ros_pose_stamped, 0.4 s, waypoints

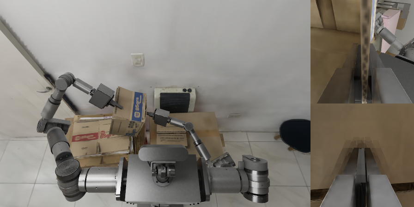R 442 104 392, 31 95 5, 2 5 -100, 0. L 378 231 576, -26 -79 -55, 0 -57 82, 2. Camera -109 17 1438, 51 2 -86, 1 -100 -2
right_pose: {position: {x: 0.4420, y: 0.1044, z: 0.3918}, orientation: {x: -0.680, y: 0.105, z: -0.114, w: 0.717}}
right_gripper: {position: 0.0000}
left_pose: {position: {x: 0.3777, y: 0.2311, z: 0.5762}, orientation: {x: 0.878, y: -0.062, z: -0.117, w: 0.459}}
left_gripper: {position: 0.0022}

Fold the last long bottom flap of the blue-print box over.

right_pose: {position: {x: 0.4389, y: 0.1110, z: 0.3941}, orientation: {x: -0.679, y: 0.105, z: -0.112, w: 0.718}}
left_pose: {position: {x: 0.3776, y: 0.2310, z: 0.5762}, orientation: {x: 0.878, y: -0.062, z: -0.117, w: 0.459}}
left_gripper: {position: 0.0000}
